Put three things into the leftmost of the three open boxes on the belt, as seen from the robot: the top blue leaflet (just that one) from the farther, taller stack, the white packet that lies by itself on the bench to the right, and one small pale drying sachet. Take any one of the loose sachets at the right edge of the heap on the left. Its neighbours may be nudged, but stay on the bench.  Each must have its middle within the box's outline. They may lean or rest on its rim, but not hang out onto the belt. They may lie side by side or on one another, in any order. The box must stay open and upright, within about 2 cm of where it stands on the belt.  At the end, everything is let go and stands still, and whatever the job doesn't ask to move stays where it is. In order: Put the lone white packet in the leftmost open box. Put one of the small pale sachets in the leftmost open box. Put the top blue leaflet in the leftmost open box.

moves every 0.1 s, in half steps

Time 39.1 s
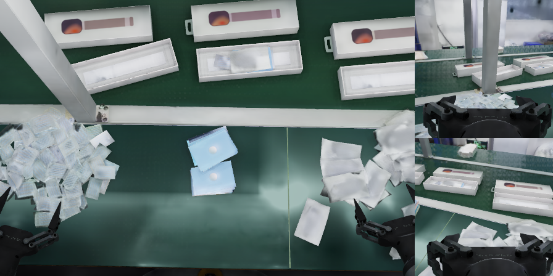C577 R588785288483556581597495524103e583740138 L420788289526526593596500473104e433743139

R494506496496494498500 L506504504494508502460
R490512495492488498500 L512506505486518505460
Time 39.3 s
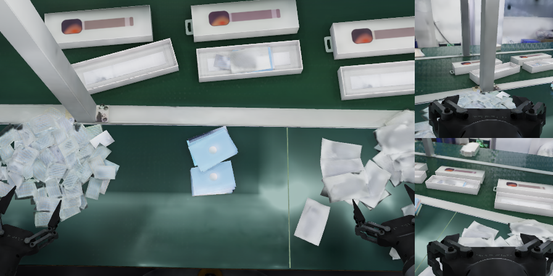C577 R586786288481557580596496527103e585739139 L421790289529530591595499469084e429742139

R483520489486480495500 L519506511477532511460e383476528
R479526485482474493500e595454527 L525506515471542517468e354470549
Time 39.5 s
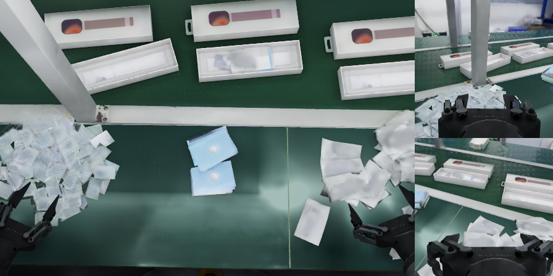C577 R584788287475562575594496535103e592736141 L424791290539540583590500457058e417740143

R475530483479468489500e612442538 L531508516471546521480
R475536479475466487500 L531510518471546521490
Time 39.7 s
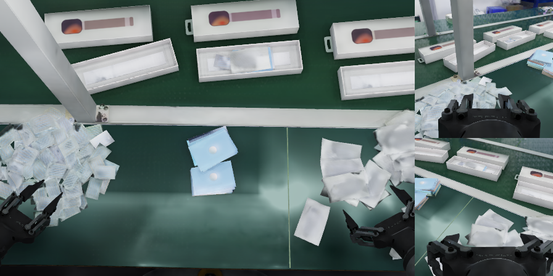C577 R582790285471567569590495543103e601732144 L427792291547549573584500446045e405737148

R473534479477466487500 L529510521473548525500
R473534481479466487500 L525512521475548529500
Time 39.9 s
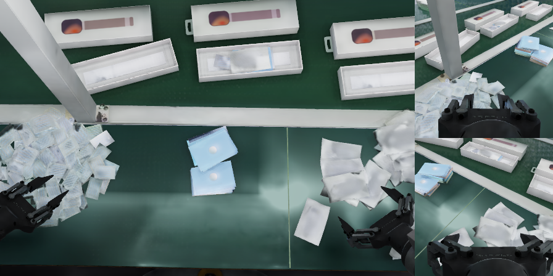C577 R578794283465575556582495557103e613727152 L431794293555564555570501429043e387733163

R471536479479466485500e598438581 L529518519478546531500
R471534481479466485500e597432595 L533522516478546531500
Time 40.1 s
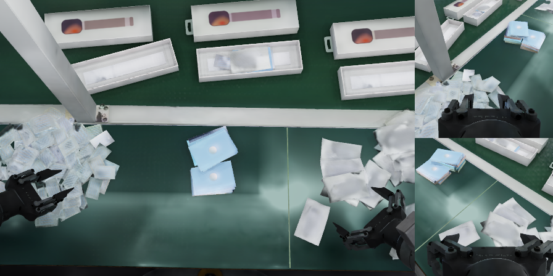C577 R575798281463581546574496567103e623721161 L434796295555574539557502418043e375726179

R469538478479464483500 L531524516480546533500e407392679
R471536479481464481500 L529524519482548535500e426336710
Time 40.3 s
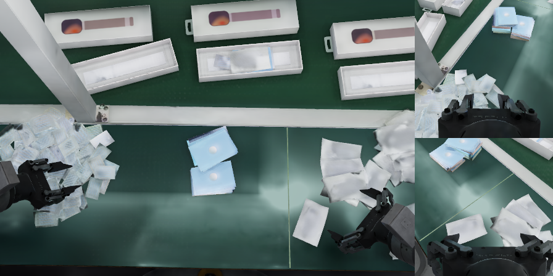C577 R572802279463586535564497576103e631715171 L439798297551582525541502409043e366712199

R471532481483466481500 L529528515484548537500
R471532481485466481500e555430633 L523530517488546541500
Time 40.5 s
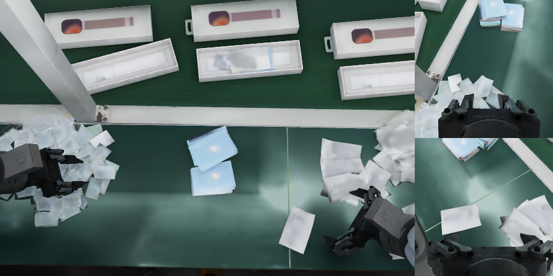C577 R568805277465590526554497584103e637710184 L442800299543589513526502404043e365690223

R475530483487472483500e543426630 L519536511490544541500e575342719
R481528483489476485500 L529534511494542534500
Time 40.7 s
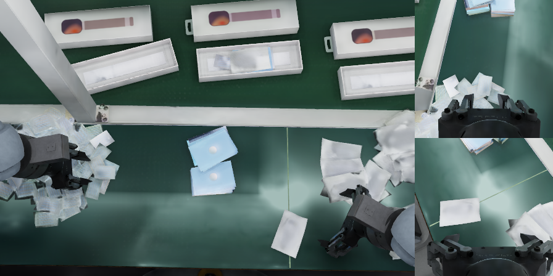C577 R566808275469593519546498589103e641703197 L444804300531595504510501401043e373675244

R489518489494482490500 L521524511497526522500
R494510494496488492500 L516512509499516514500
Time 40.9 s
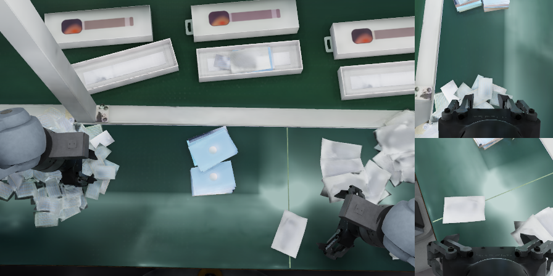C577 R565809275470594515541498591103e642699204 L446805301526597501502501400043e378672253

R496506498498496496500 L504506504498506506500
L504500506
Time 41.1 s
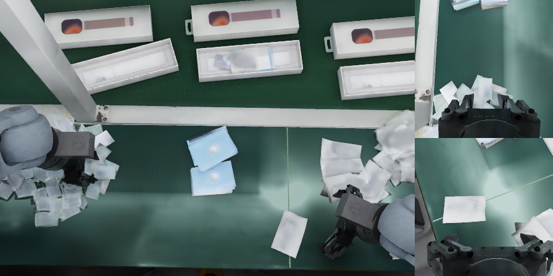C577 R564810275472595514539498592103e642696208 L446806301523597500500500400043e380671256

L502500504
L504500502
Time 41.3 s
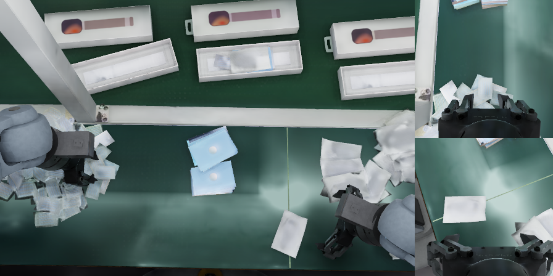C577 R564810275472595514540498592103e642696208 L446806301523597500500500400043e380671256

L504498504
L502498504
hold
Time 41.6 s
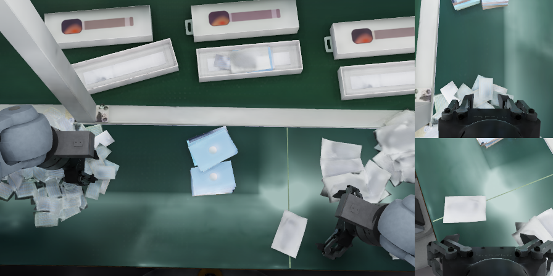C577 R564810274472595514540498592103e642696208 L446806301523597500500500400043e380671256

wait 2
R488502495 L510504499
R475506489 L516510497
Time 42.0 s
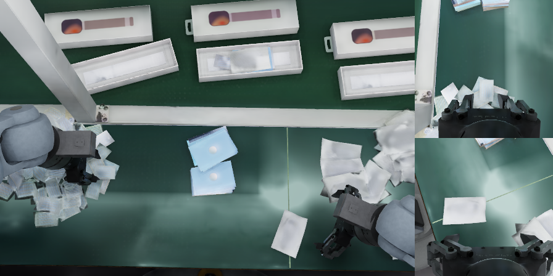C577 R563810274472595515540498592103e642695211 L448807302524597500500500400043e380672257

R455508480498496500500 L516516495
R441510475 L516518493
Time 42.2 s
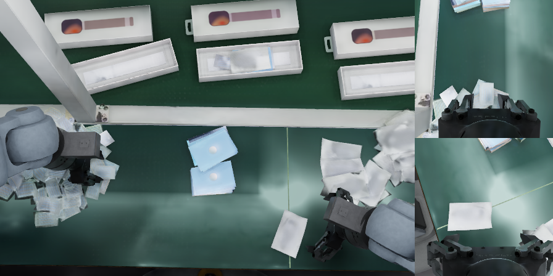C577 R558811273472595514540498592103e642692219 L449808302524597500500500400043e381673259

R437512473 L512518495
R437512473500496500500 L506518496e515496519
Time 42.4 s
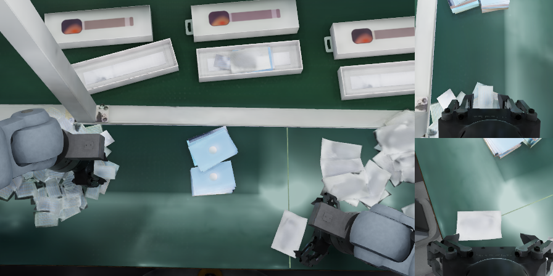C577 R552813270472595514539498592103e640689229 L451810301524597500500501400043e382673261

R453518480e469476600 L500518498e515496517
R469526488e468476588 L492522494
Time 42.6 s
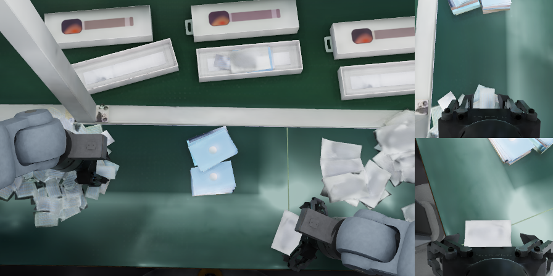C577 R547814269471595514538498592103e637687238 L452811302524597501499501400043e384673262

R494522494 L492522494
R502516496 L492518494
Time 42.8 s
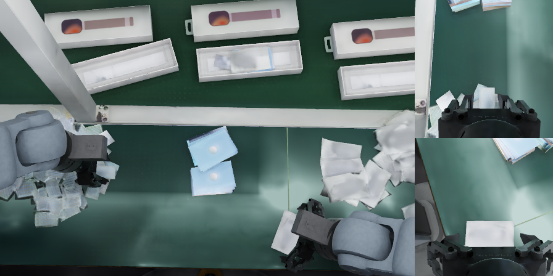C577 R547816268472595514538498592103e635686243 L451813302524597501500501400043e384674263

R502508500500500500473e489486521 L494510494500500502472
R500504502500498500473e489484519 L494506496500500502472
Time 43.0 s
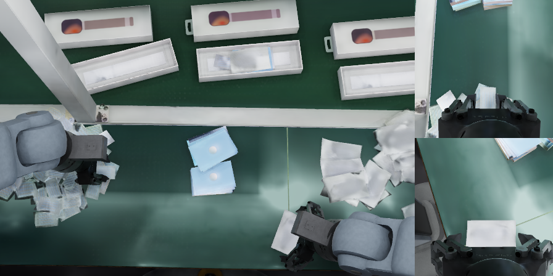C577 R547817268471595513538499593090e634686245 L451813302524597501500501400030e384674263

R500500504500498500480 L496504492498500500481
R500500502500500500494 L496504492498500500491
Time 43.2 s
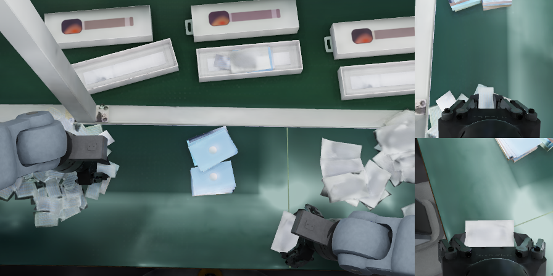C577 R547817268471595513537499593083e634685246 L451813302524597501499501400025e384674263

R500500502500500500494 L494504494498500502491
R500500502500500500494 L492506494498500502491
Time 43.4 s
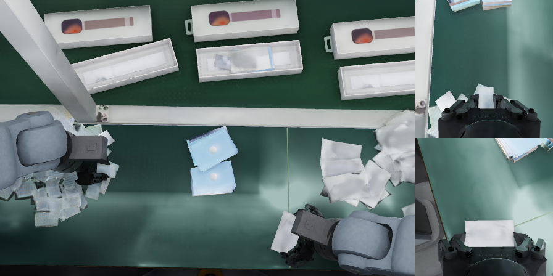C577 R547817268471595513537499593083e634685245 L451813302524597501499501400025e384674263

R500488502500500500504 L498484496
R500474502 L502462498
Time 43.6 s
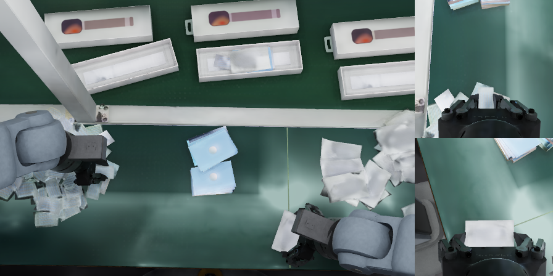C577 R547816268472595513537499593083e634684245 L451812301523597500499500400025e384673263

R484462505e487462513 L516452505
R468458508e474454535 L524458507
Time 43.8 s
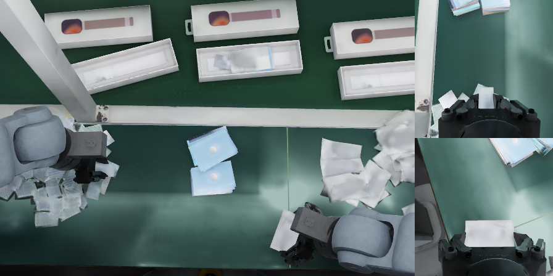C577 R545812269472595513538499592083e633681246 L452808301523597500500500400025e384670262

R470466509 L520474507e516474507
R476476507 L514486507e516478507
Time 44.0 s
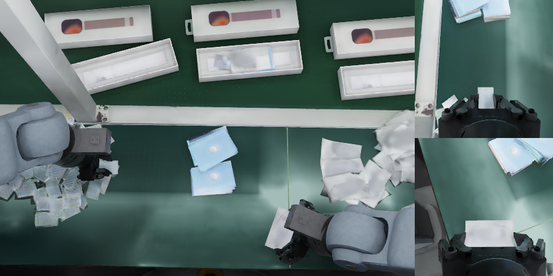C577 R542809270472595513538499593083e631678249 L454805303523597500500500400025e386668262

R488488503e481476521
R494494502e485478517
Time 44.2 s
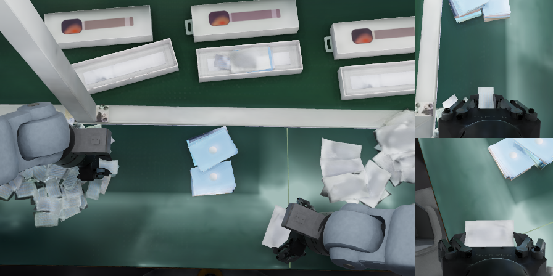C577 R541808270471595513538499593083e629676251 L454805302523597500500500400025e386668263

hold
hold
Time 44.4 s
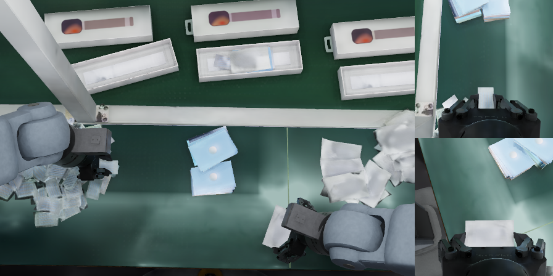C577 R541808270472595513537499593083e629675251 L454805302523597500499500400025e386667263

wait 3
R496492508500504500500 L504498504500494498490
R493486520500508500500 L506498508500486498490
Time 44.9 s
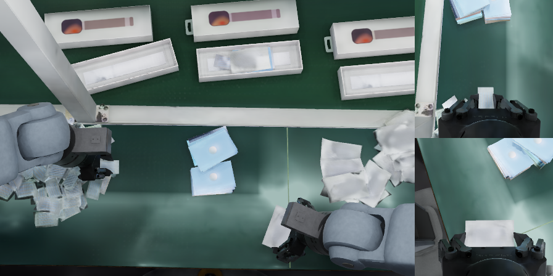C577 R541807271472595513540499592083e628674252 L454805303524597501503500400025e386668262

R488478539500510498500e469462530 L513496515500472496490
R488476547500512498500e456450542 L525490523500462492490
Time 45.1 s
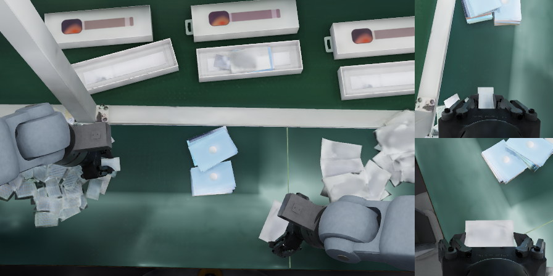C577 R540805274473595513544500590083e625671255 L455805304525597503515499401025e385669262

R485474563500516498500 L529488529501456490490e496504496
R483472569498520496500 L530488531501452490490e502498502
